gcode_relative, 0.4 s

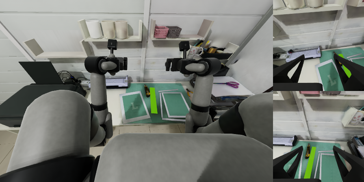R 557 -172 355, 90 8 -42, 9 -100 1, 90. L 557 171 358, 90 -8 -42, -9 -100 0, 89. Base. Camera 64 59 615, 70 -1 -72, 0 -100 1

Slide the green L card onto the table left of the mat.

T1 G91 G1 X0.0 Y0.0 Z0.0 A0.0 B0.0 C0.0 S89.4
M100 (base) 17.4 8.4 0.0
